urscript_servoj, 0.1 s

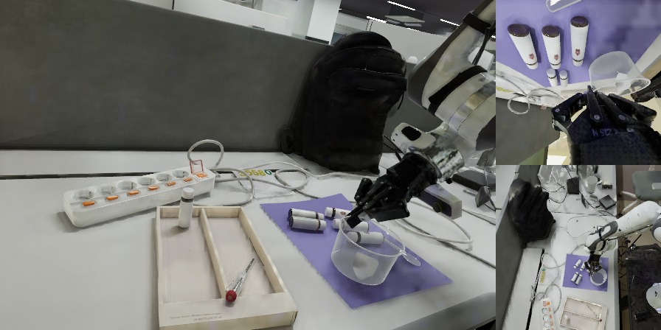R joints -60 33 25 -130 39 133 -144, 427 -134 73, 14 67 -73, -96 26 6, 6. Camera 78 330 350, 80 -48 -36, -45 -88 18
servoj([-1.0389, 0.5702, 0.4299, -2.2748, 0.6744, 2.3180, -2.5196])
rq_move(238)

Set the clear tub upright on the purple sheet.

servoj([-1.0450, 0.5966, 0.4359, -2.2666, 0.6872, 2.3353, -2.5540])
rq_move(255)
